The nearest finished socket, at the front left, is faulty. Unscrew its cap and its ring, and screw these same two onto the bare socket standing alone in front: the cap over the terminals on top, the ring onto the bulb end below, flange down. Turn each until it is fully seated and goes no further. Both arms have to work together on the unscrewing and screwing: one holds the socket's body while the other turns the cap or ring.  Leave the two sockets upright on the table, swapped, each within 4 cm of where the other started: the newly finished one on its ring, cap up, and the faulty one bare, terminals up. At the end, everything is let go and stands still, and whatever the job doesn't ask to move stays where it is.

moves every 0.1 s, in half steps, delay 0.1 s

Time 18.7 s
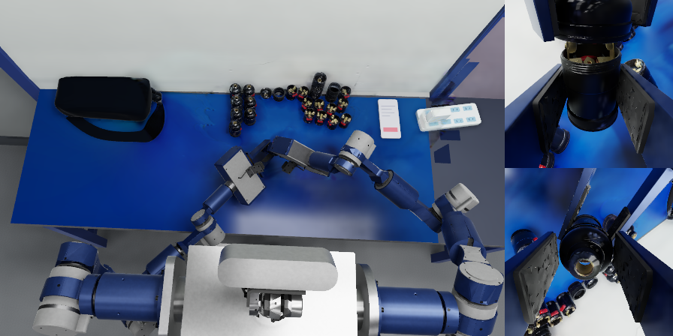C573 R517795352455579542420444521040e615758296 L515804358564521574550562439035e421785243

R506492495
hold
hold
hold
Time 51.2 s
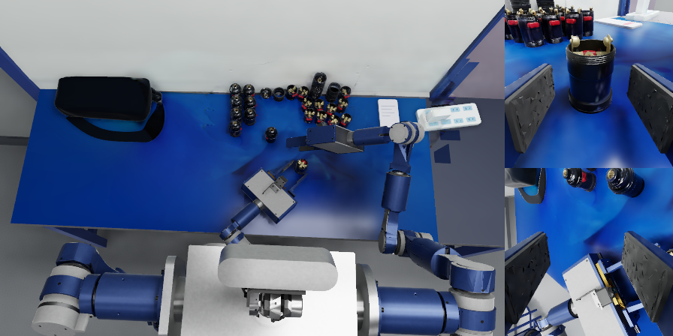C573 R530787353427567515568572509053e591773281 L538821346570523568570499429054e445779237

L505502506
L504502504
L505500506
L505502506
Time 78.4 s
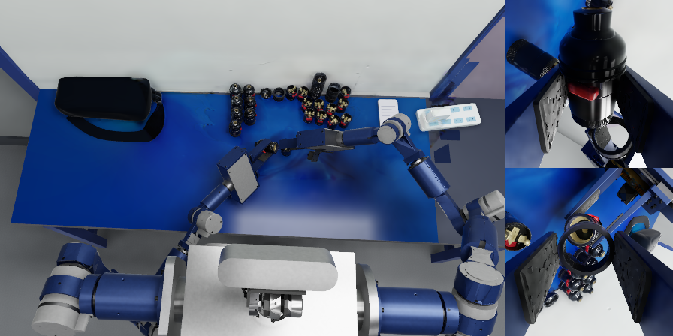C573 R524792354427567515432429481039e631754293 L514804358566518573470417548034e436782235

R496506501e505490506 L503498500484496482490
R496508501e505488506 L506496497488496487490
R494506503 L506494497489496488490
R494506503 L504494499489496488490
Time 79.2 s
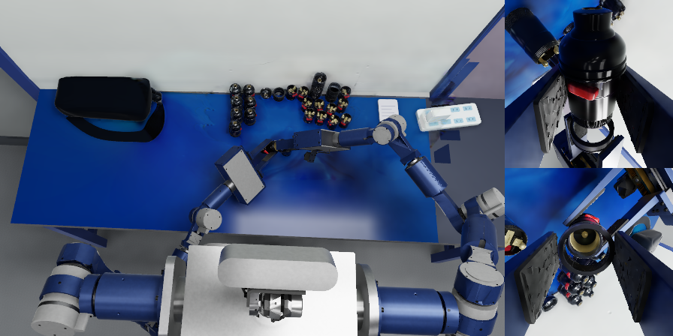C573 R522794355427567515432429481039e630753294 L515803358566519573453435559034e442779233

hold
hold
hold
R499504501500500500505
R494506503
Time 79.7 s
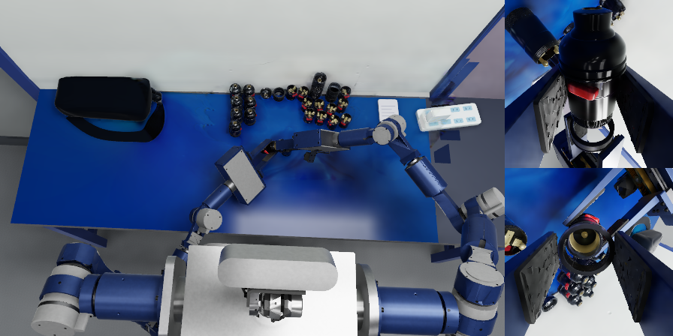C573 R522795355427567515432429481039e630753294 L515803358565519573453435559034e442779233

R494508503
R494506503
R494506503
R496504501
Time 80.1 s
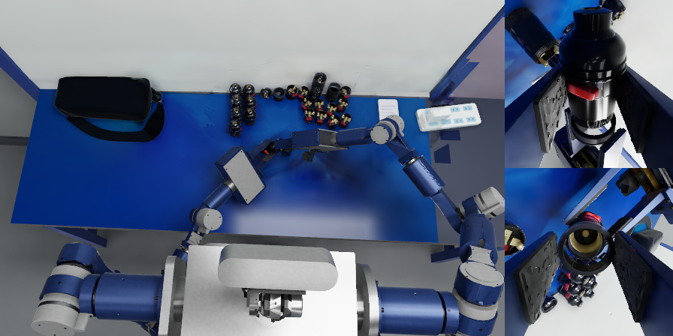C573 R521796356427566515432429481039e629753295 L515803358565519573453435559034e442779233

R496504501e502488509
R494506503500500497500e501488510
R494504503
R496504501
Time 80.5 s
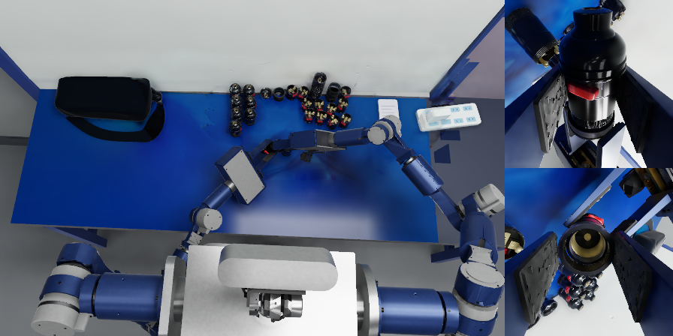C573 R520797356428567515431430481039e628752296 L515803358565519573453435559034e442779233

R494504500
R494506500
R493506501
R496504501
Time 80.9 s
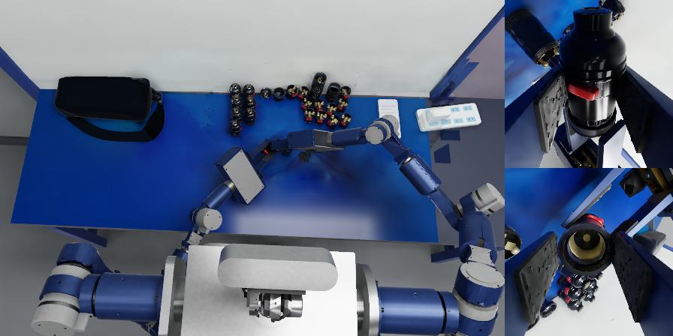C573 R519798356428567515431430481039e627752296 L515803358565519573453435559034e442779233

Re504492504
Re507490505
hold
hold
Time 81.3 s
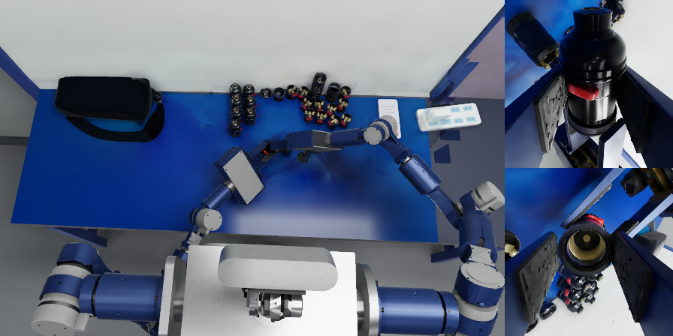C573 R518799356428568515431430481039e627752297 L515803358565519574453435559034e442779233

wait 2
R500500500466532507500
R499500501431564516500
R499502501424572517500
R497502500423572516500
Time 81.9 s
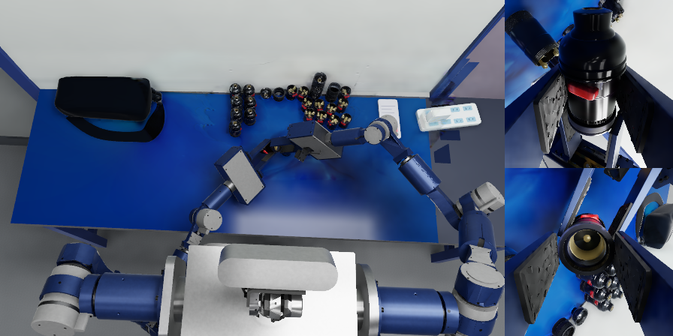C573 R518798356428567515437427526039e627752296 L515803358565519574452435559034e442779233

R497502500423572516500
R499502501423572516500e484524488
R500500500423572516500e481526485
R500500500424574517500
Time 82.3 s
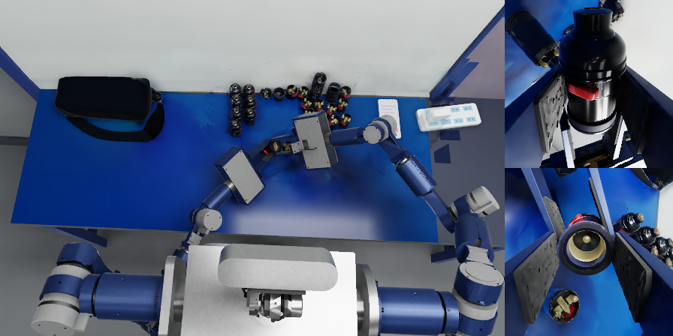C573 R518799356428568515478458588039e624755295 L515803358565519574452435559034e442779233

R500500500424572517500
R500502500423572516500
R500500500423572516500
R499500501424572517500
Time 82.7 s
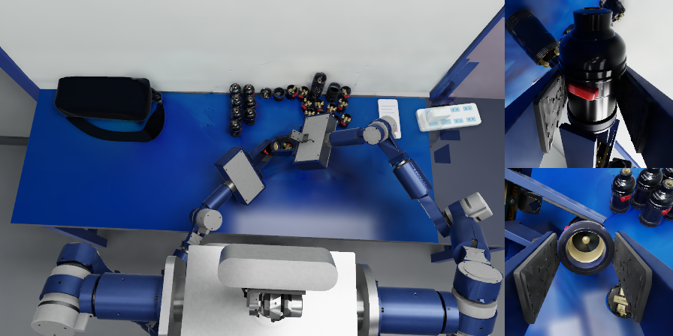C573 R518799356428568515533515593039e621759293 L515803358565519574452435559034e442779233

R499500501421574517500e475524485
R500500500421574517500e472526484
R500500500421576517500
R500500500421574517500
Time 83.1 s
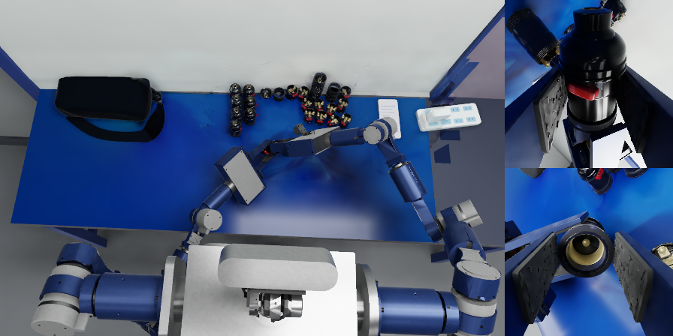C573 R518799357428567515567563540040e617763290 L515803358565519573452435560034e442779233

R497500500421574517500
R497500500421574517500
R499500499453542510514
R499500499487510504514
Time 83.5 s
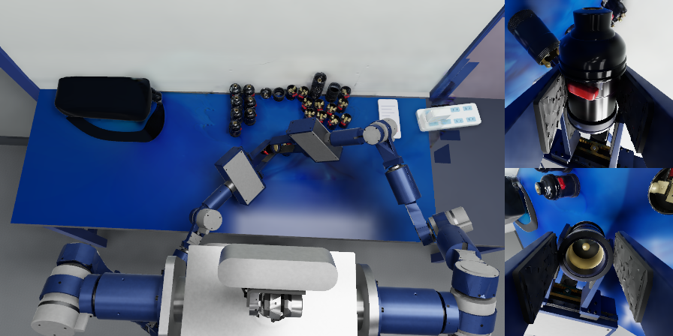C573 R518799357428568516561572466043e613766288 L515803358565519573453435559034e442779233

R500500500500500500507e492506497
hold
hold
hold
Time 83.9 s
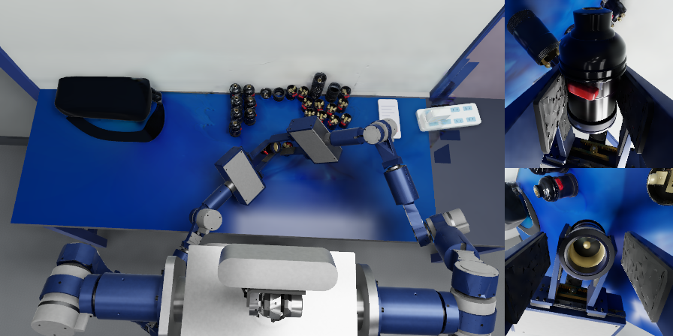C573 R518799357428568515559571462053e611767288 L515803358565519573453435559034e442779233

R509492498
R516482497
R516484497
R517486498
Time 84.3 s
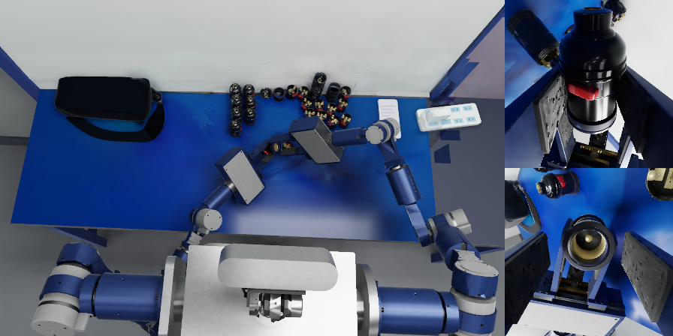C573 R519797356428567515559572463053e613767287 L515803358565519573453435559034e442779233

R520484495
R519486497
R509494498
hold
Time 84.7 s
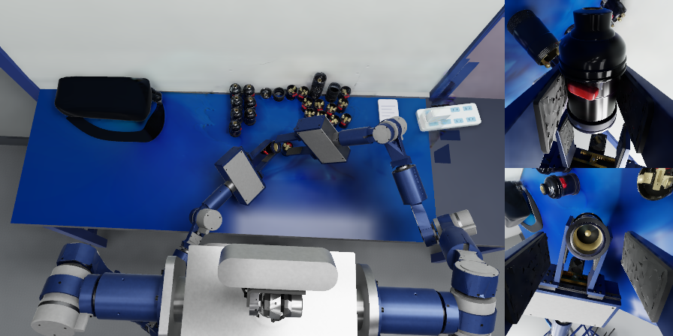C573 R522794355428567515559572463053e615766287 L515803358565519573453435559034e442779233

hold
hold
R509490498 L497504500505502506490
R514482495 L493506501512504513490
R519480494 L491506502516506518490
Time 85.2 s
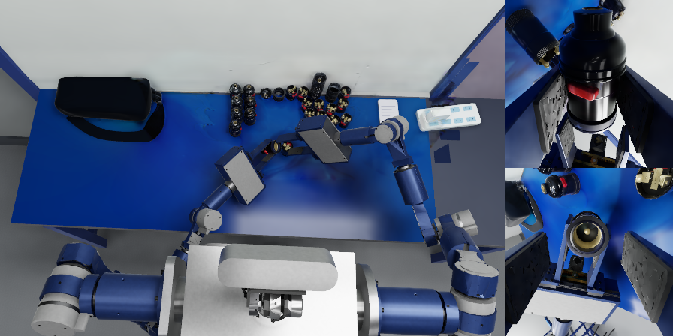C573 R524793355428567515559572463053e616766287 L515803358565519573454432558034e441780233

R514486495 L496504501512504513490
R514486495 L497502500520506522490
R516482494 L500502500531508534490
R517478492 L500502500535510539490
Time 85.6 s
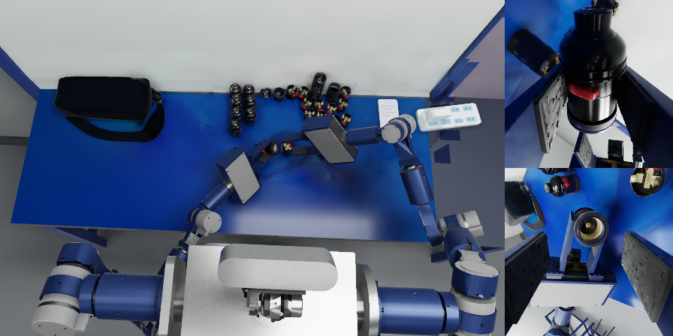C573 R527789353428567515559572463053e619765287 L514804358566519573469418549034e437781234

R514484495 L500500500525508528490
R507494499 L500500500536510540490
L500500500554514559490
L500500500560516567490
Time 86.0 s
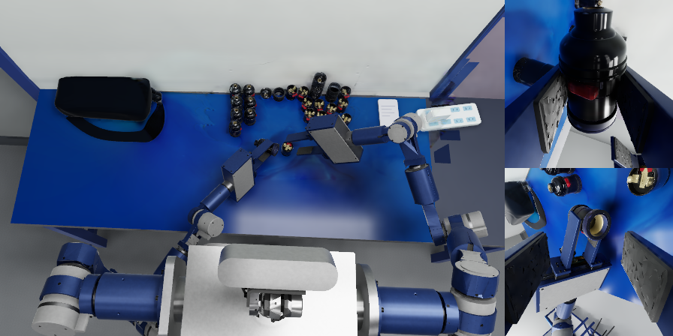C573 R529787353428567515559572463053e621765287 L514804358565519573499403525034e432783236

L500498500559516565490
L488502505541512549490
L478508509525508531490
L484508506513504518490
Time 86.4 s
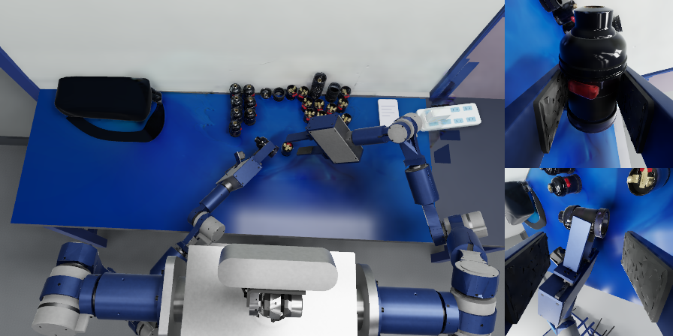C573 R529787353428567515559572463053e621765287 L513805359565519573540409488034e427784238

L483506505513504518490
L477508507517506522490
L484506506512504516490
L484506506513504518490
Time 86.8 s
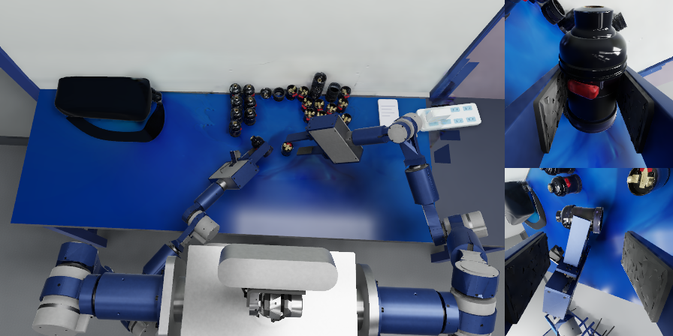C573 R529787353428567515559572463053e621765287 L509807360565521573551417478034e422785241

L478508509519506524490
L483506508515504516490
L484506506513504515490
L477510507517506522490
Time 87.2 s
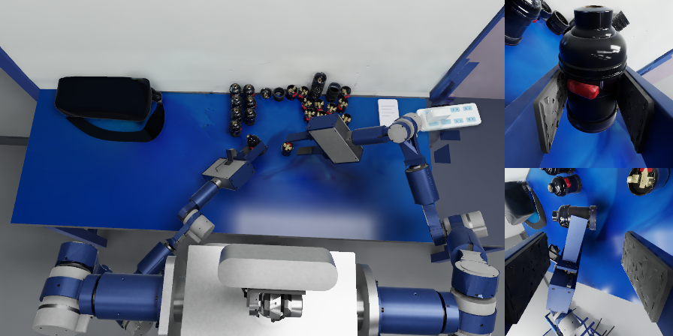C573 R529787353428567515559572463053e621765287 L505808361565521573560427467034e418785242

L481508506513504518490
L484506506513504518490
L478508509517504522490
L484506506512504516490
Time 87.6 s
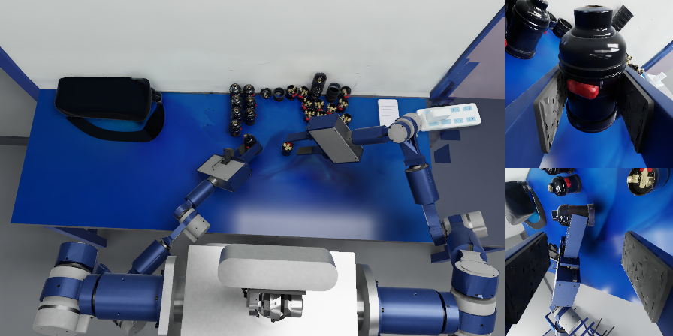C573 R529787353428567515559572463053e621765287 L501810362564523573569441458034e414786244

L484506506513504518490
L475508509519504524490
L483506505512504516490
L484506506512504516490
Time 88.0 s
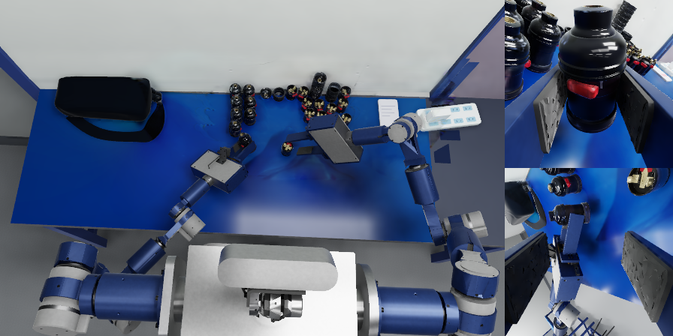C573 R529787353428567515559572463053e621765287 L497811364563523574575456450034e410786245

L478508509517506522490
L484506506515504516490
L484506506513504515490
L483506508515504519490
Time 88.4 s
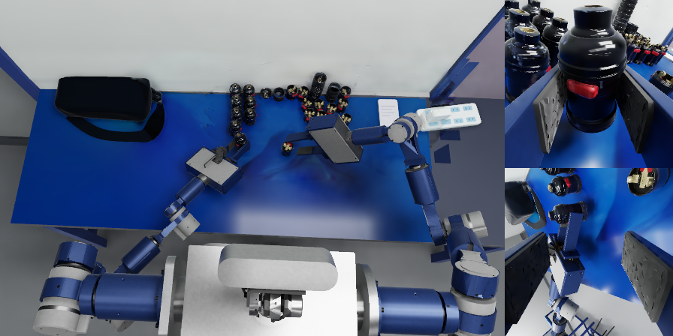C573 R529787353428567515559572463053e621765287 L494813365563524574577471443034e407785247

L484506506513504518490
L486508505511504515490
L487510506509504513490
L487510506511502512490
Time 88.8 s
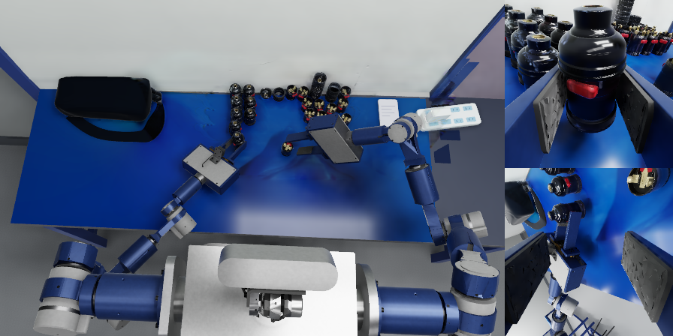C573 R529787353428567515559572463053e621765287 L491814366562525574578486439034e405785247

L488510505509502510490
L491508502507502510490
L496508504505502506490
L500510503
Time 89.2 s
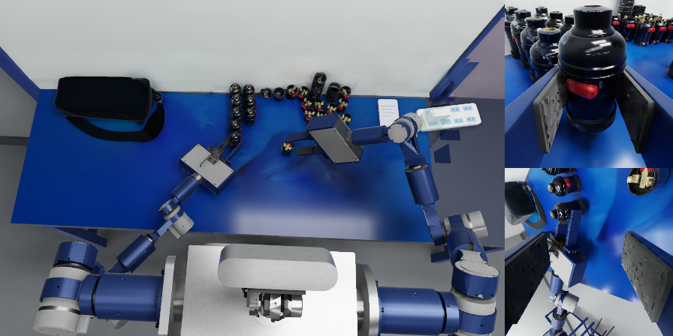C573 R529787353428567515559572463053e621765287 L489816367562525575578495437034e404785248

L499508501
L499508501501500501490
L500508503
L500506503
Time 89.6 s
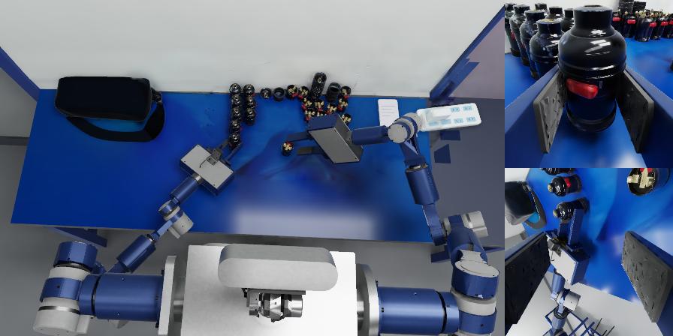C573 R529787353428567515559572463053e621765287 L488818368562525575578497437034e405785248

L499506501501500501490
L499508501
L500508503501500501490
L501506501
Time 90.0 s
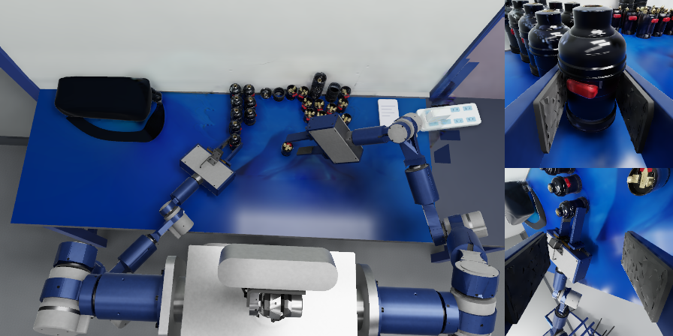C573 R529787353428567515559572463053e621765287 L488820368561525575578498437034e406785248

L500504500
L500508500
L500508500
hold
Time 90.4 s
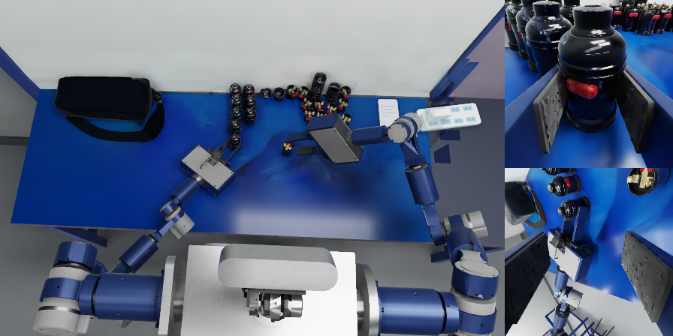C573 R529787353428567515559572463053e621765287 L488821368561525575577499437034e407785248

hold
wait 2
L499500501500500500521
L500500500500500500521
L500500500501500501514
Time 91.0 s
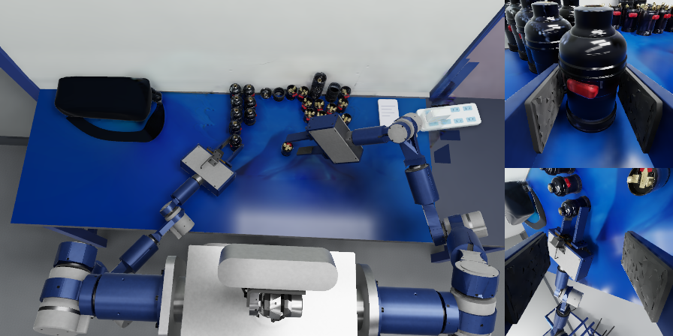C573 R529787353428567515559572463053e621765287 L488821368562524575577499437047e407785248

hold
hold
hold
L493498493
L487494482
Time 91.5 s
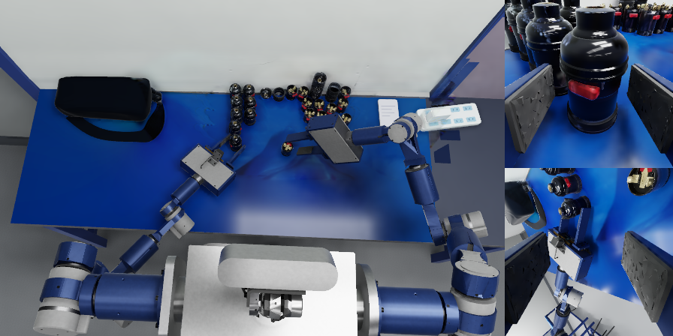C573 R529787353428567515559572463053e621765287 L488821368561524575578499437054e407785247

L483494478
L484496479
L485492481
L485486481
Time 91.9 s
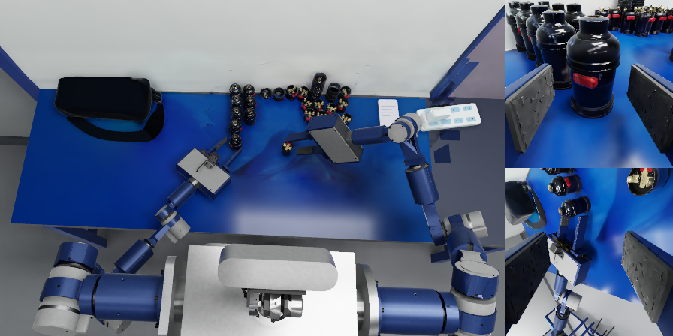C573 R529787353428567515559572463053e621765287 L485819365561524575578500437054e404785244

L485484481
L485484481
L489492488
L492490491
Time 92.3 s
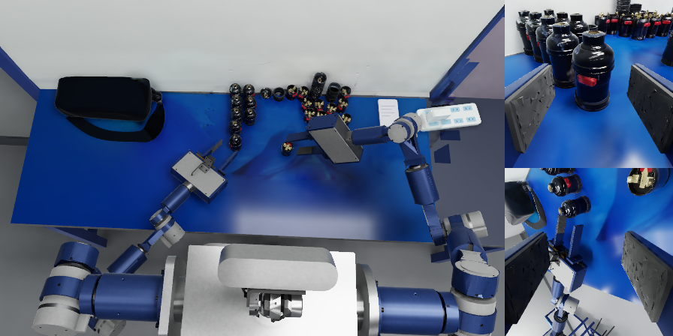C573 R529787353428567515559572463053e621765287 L482816361561524575578500437054e400784240

L492480491
L492476488
L491476487
L492480488
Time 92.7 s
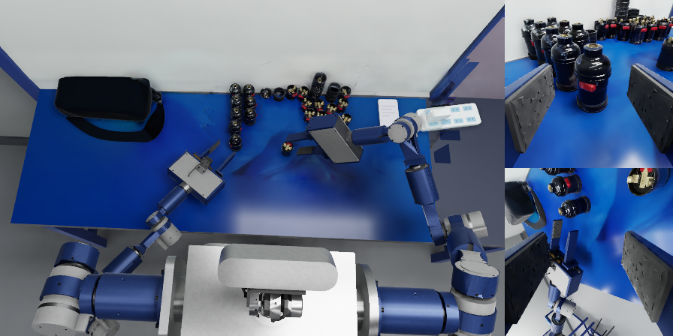C573 R529787353428567515559572463053e621765287 L480811359561524575578500437054e396783239

L495492494
hold
hold
hold
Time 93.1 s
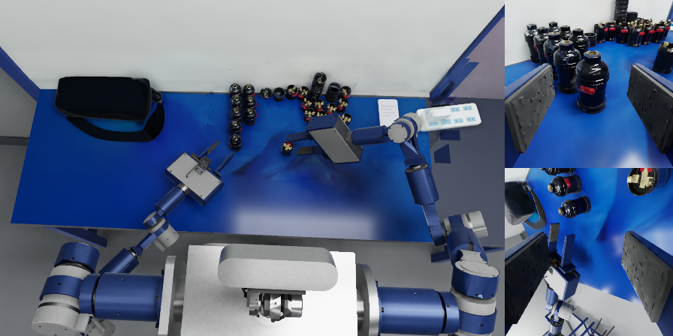C573 R529787353428567515559572463053e621765287 L479810358561524575578500437054e394783238

hold
hold
hold
hold
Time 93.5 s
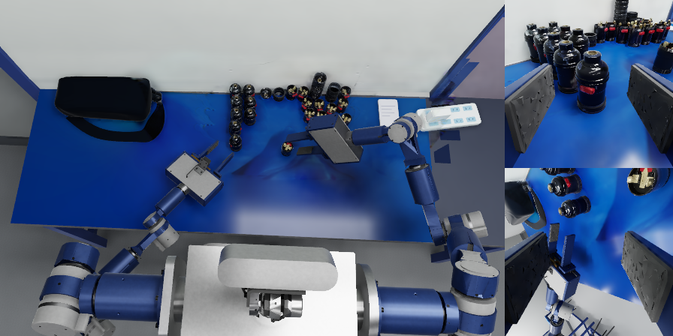C573 R529787353428567515559572463053e621765287 L479810358561524575578500437054e394782238

hold
hold
hold
hold
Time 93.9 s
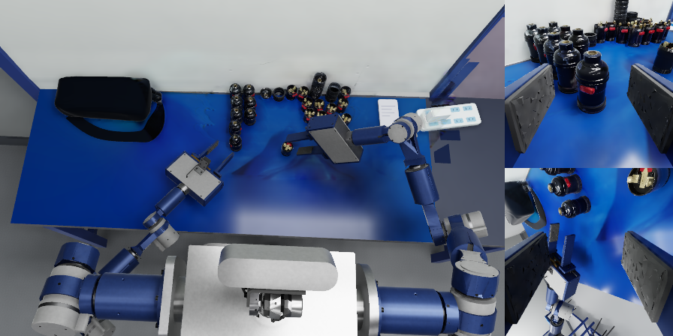C573 R529787353428567515559572463053e621765287 L479810358561524575578500437054e394782238

hold
hold
hold
hold
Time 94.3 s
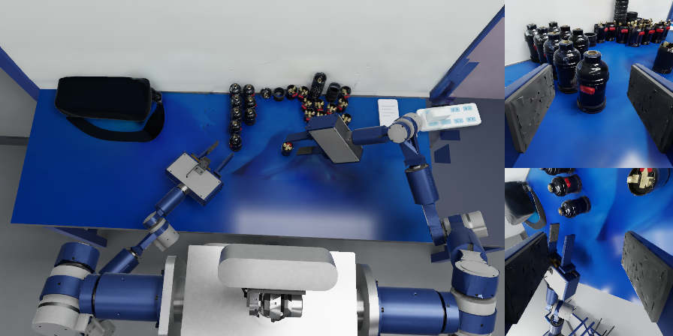C573 R529787353428567515559572463053e621765287 L479810358561524575578500437054e394782238

done
